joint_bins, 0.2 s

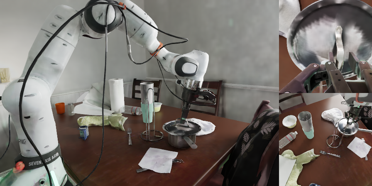R joints -22 31 0 -98 10 118 -144, 591 -202 122, -11 18 -98, -88 -47 1, 32. Camera -122 -620 443, 69 70 -21, 71 -71 -4

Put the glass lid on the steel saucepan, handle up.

128 128 128 128 128 128 128 93
